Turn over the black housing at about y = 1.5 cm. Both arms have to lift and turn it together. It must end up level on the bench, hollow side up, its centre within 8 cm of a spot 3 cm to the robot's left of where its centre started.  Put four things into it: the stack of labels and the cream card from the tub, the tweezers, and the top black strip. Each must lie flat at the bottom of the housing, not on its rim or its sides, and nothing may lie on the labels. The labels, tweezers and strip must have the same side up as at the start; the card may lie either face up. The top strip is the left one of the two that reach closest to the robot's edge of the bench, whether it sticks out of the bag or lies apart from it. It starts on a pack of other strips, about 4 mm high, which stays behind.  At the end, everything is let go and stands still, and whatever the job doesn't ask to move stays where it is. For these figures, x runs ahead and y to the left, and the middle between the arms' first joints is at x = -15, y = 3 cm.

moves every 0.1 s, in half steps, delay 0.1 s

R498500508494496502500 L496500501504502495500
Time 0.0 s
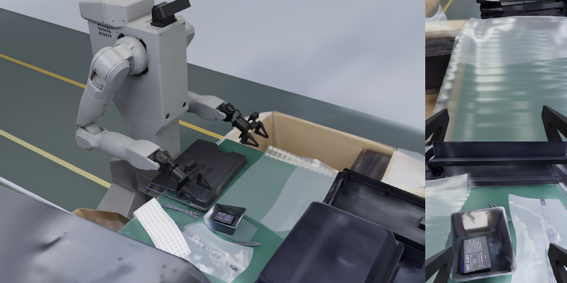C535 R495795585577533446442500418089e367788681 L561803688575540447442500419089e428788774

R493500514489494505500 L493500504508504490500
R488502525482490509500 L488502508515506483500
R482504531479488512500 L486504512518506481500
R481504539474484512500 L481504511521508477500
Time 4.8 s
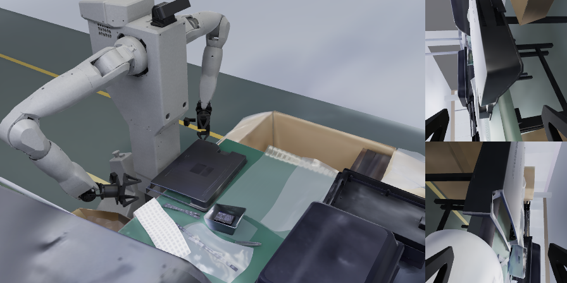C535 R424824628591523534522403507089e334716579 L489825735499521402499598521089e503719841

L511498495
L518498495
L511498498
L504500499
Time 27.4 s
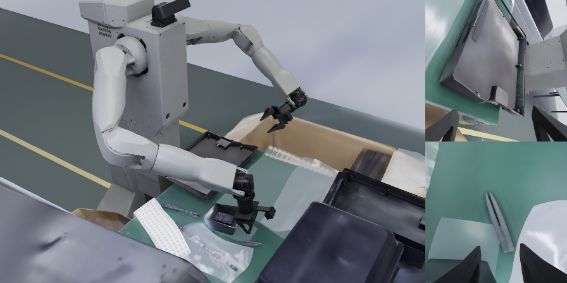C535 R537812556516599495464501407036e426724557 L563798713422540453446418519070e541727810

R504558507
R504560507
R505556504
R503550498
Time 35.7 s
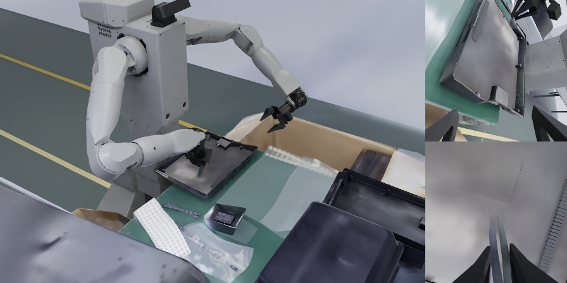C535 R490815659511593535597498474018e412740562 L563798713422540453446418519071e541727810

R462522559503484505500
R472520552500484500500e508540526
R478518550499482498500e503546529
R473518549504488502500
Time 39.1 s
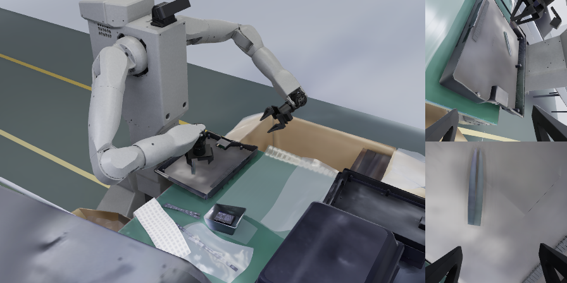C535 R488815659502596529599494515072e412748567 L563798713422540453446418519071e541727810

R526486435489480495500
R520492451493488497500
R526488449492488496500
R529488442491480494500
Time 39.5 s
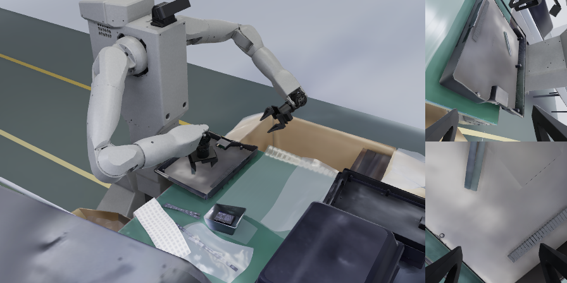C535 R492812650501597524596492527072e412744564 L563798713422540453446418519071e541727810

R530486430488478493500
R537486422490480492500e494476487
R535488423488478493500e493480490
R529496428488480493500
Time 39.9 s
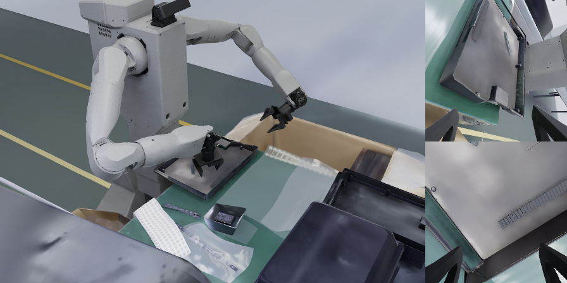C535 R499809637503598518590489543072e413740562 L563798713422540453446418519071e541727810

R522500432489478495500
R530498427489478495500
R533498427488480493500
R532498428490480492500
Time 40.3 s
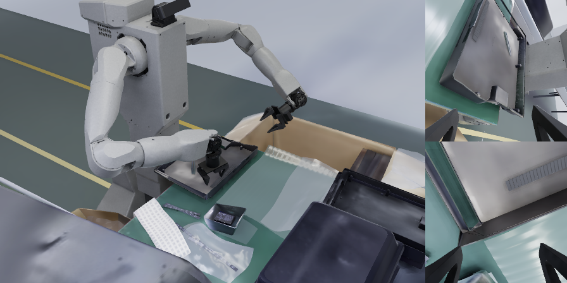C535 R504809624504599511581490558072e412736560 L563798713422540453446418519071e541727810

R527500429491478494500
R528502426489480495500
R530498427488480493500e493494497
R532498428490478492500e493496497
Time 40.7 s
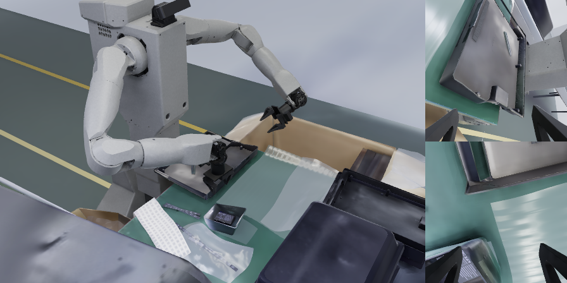C535 R511809610508600505570491571072e412732558 L563798713422540453446418519071e541727810

R526502435491478494500
R519510432491480497500
R525508430491480497500
R530502430491482494500
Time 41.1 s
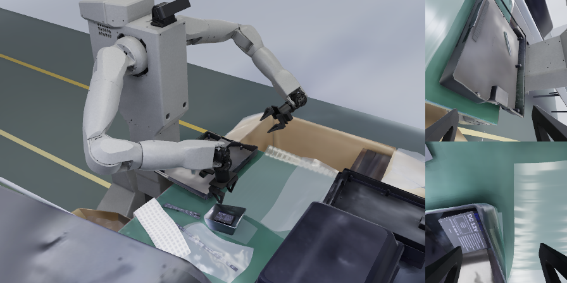C535 R516811598512599501556493582072e412731558 L563798713422540453446418519071e541727810

R520498451494490494500
R513504462496492498500
R513508465497492499500
R513508462496494498500
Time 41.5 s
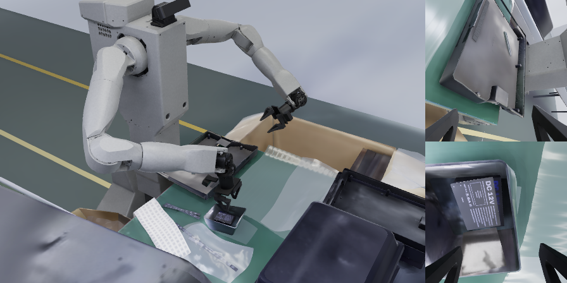C535 R520811588515599498549494587072e412730557 L563798713422540453446418519071e541727810

R512506471497494499500
R508504480
R508502483497496499500
R506502484
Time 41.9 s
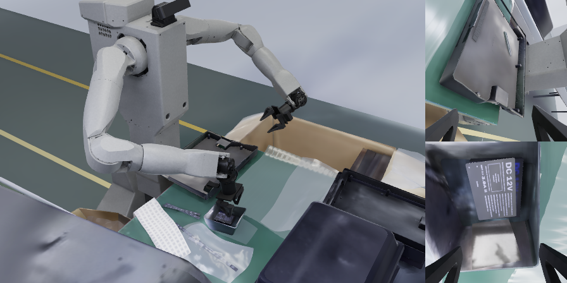C535 R522812582516599496546496589072e413730557 L563798713422540453446418519071e541727810

R504504485499496498500
R504504485
R504504485498498501500
R503502491
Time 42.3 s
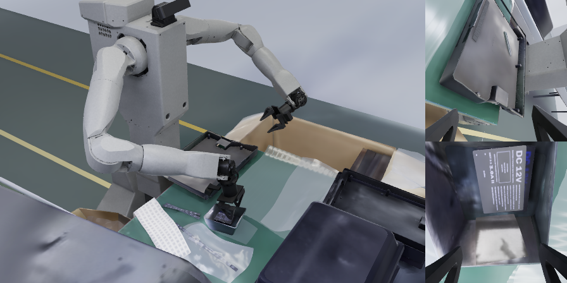C535 R524813580517598495544497590072e413730557 L563798713422540453446418519071e541727810

R502500496
hold
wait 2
R503510501498496501500
R506522501496494501500
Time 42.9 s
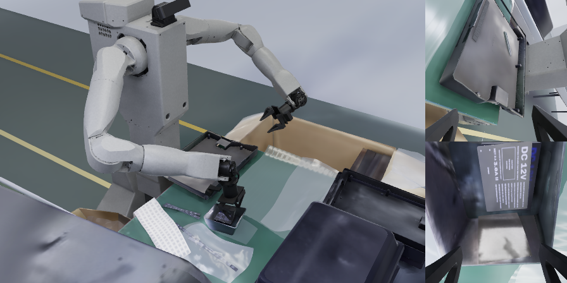C535 R524813579517598495543497590072e414730557 L563798713422540453446418519071e541727810

R508538502497496502500
R511546505498496501500
R507550503
R502548503
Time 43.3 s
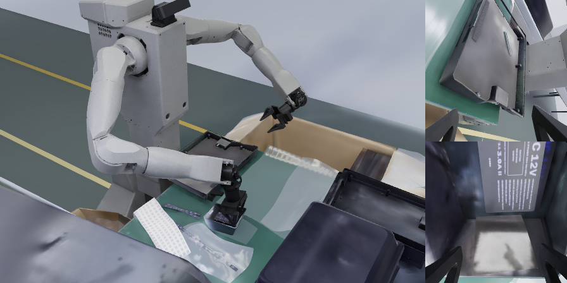C535 R527819578517598493540500592072e417732559 L563798713422540453446418519071e541727810

R501536502
R503526501
R501514502500500500495
R498506501500500500495
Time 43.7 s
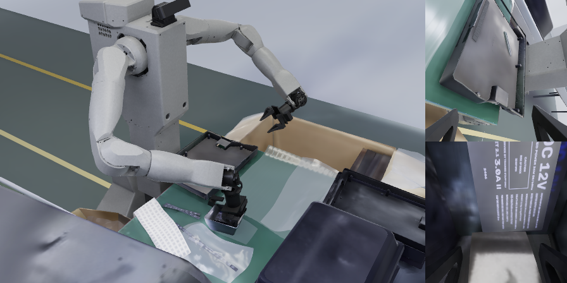C535 R527825578516598493539500592071e418735560 L563798713422540453446418519071e541727810

R497504502501500502495
R498504501501500502495
R498504501500500500495
R498502501500500500495
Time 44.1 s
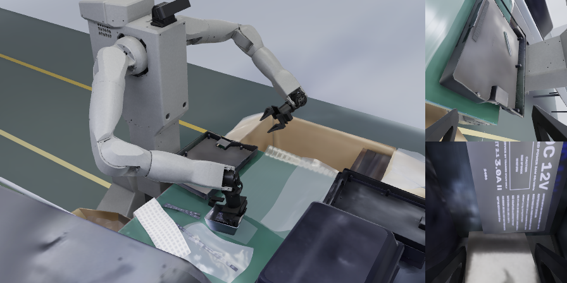C535 R527826578516598493539500592063e419735560 L563798713422540453446418519071e541727810

R498502504500500500495
R498502501500500500495
R498502501500500500495
R498502501500500500495
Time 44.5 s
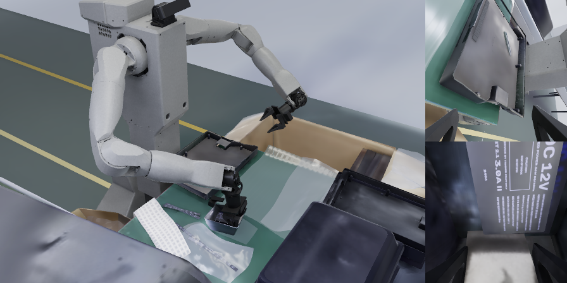C535 R527826578516598493539500592060e419735560 L563798713422540453446418519071e541727810

R498502501500500500495
R502496499500500500507
R503490498
R505472497
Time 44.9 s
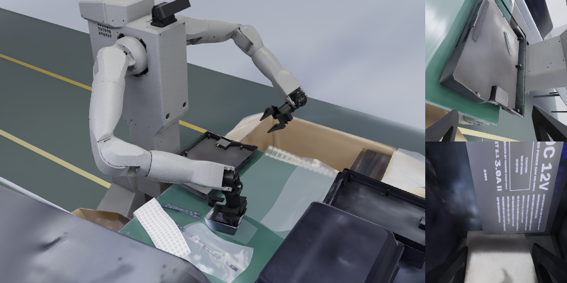C535 R527826578516598493539500592060e418735560 L563798713422540453446418519071e541727810

R506456498
R508434497
R508418490
R505412489
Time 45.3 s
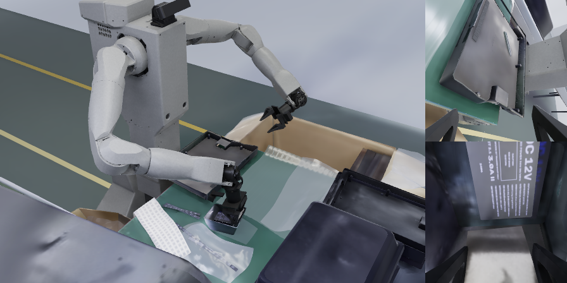C535 R527819579515599494539500592060e418732559 L563798713422540453446418519071e541727810

R501414494
R501446497
R502476496e500480493
R502494496e505488497
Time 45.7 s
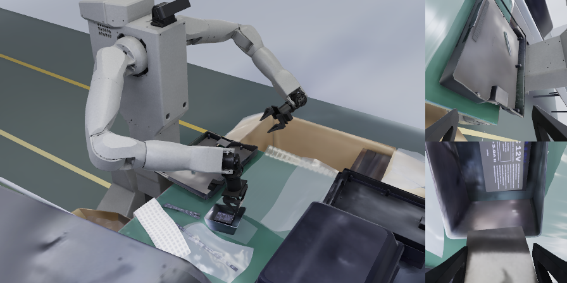C535 R527806579516598493539500592060e416727556 L563798713422540453446418519071e541727810

R502496496
R507490496
R505492497
R503496498
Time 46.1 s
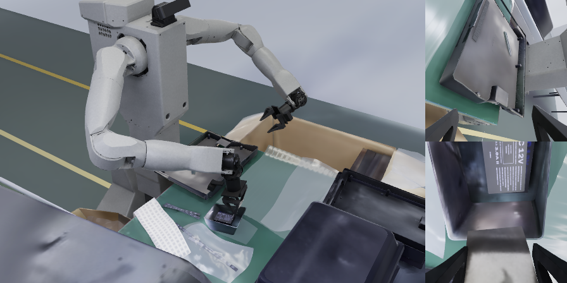C535 R527806579516599493539500592060e416726556 L563798713422540453446418519071e541727810

hold
hold
hold
hold
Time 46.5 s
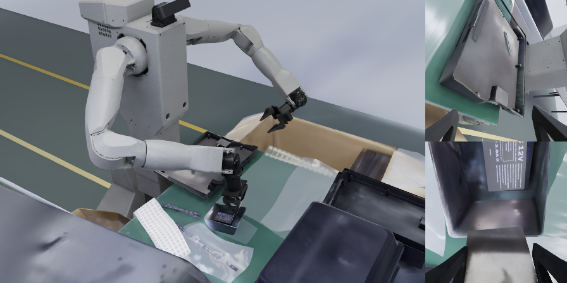C535 R527805579516598493539500592060e416726556 L563798713422540453446418519071e541727810

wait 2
R494500521503504505500
R491500540506508508500
R488502558507508510500
R490500579512508511500
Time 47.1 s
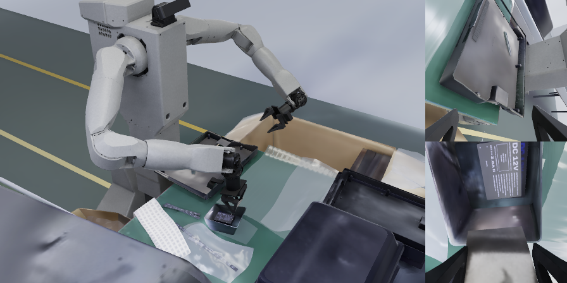C535 R525806582511599495544500590060e417726556 L563798713422540453446418519071e541727810

R493500562508506509500
R493500558507506507500
R487500564509510511500
R483502576512510514500
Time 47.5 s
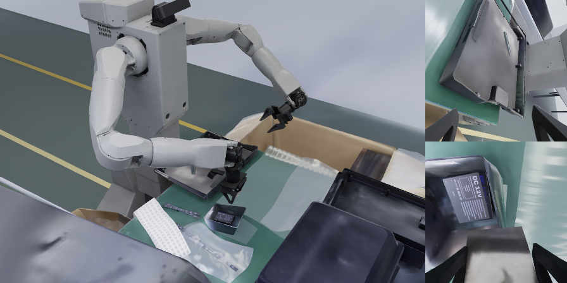C535 R523806594504600501550497587060e421727558 L563798713422540453446418519071e541727810

R485504578511508512500
R486502584511508512500e521532517
R483502579512510514500e519536518
R480510581514510514500
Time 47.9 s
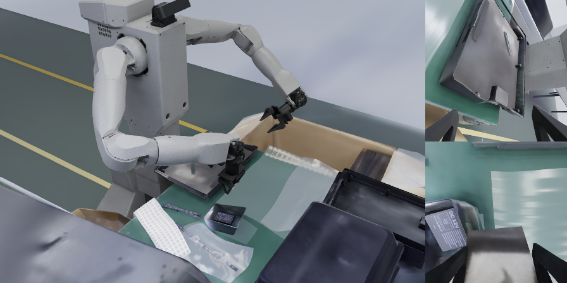C535 R520805608496600508557496582060e426730559 L563798713422540453446418519071e541727810

R478510582512510514500
R482506577509510513500
R484504580512510514500
R483506579512510514500
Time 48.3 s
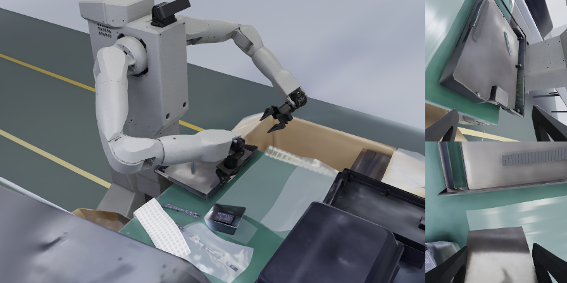C535 R517806623487598518565495576060e430735562 L563798713422540453446418519071e541727810

R482508577511508512500
R480512578511508512500
R480514578511508512500
R480516578511508512500
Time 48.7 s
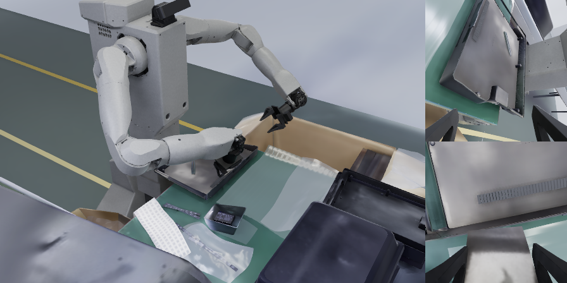C535 R514807638481595526571495570060e434739566 L563798713422540453446418519071e541727810

R480520578511508512500
R480522578511508512500
R479524577511508512500
R481528573511510512500
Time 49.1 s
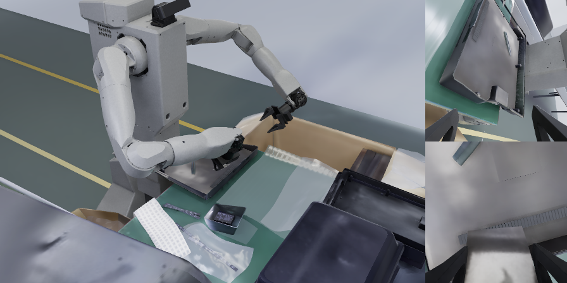C535 R510811652475591534575496565060e437745570 L563798713422540453446418519071e541727810

R481530573509510511500
R481530573509508511500
R480532571509506511500
R483534564508506509500
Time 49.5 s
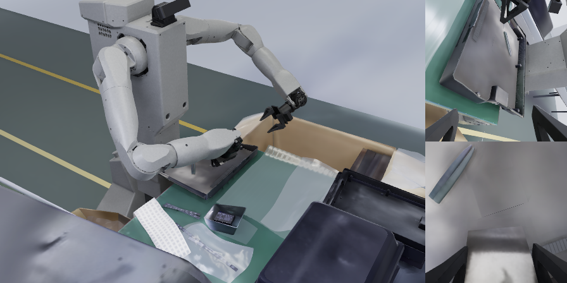C535 R507816666471586542580498560060e439752576 L563798713422540453446418519071e541727810

R485530553506506508500
R488522539504504507500
R492522527
R494522521e493526522
